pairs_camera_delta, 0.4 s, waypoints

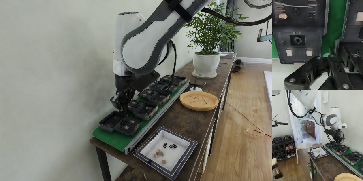R -50 81 588, -9 86 50, -52 38 -76, 20. Camera 390, -7 -91 -42

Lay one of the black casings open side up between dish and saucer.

position x=-2 y=+10 z=+6 rotation rx=+0.5 ry=-0.1 rz=+0.2 grip=-1
